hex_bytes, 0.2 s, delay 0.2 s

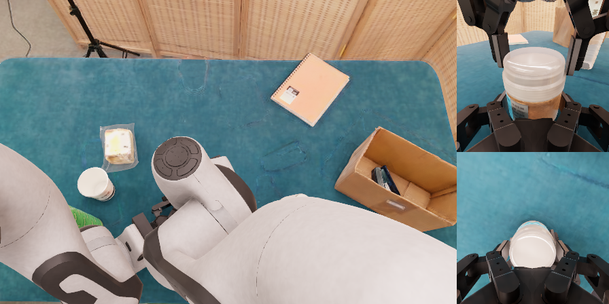R -71 738 161, 0 100 0, 39 0 -92, 67. L -77 795 159, 77 32 55, 58 0 -82, 67. Camera 823, 0 93 38, 100 0 0

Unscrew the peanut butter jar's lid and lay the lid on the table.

7FE7FE7FB7F98083CAAD7800800800800800800AD7
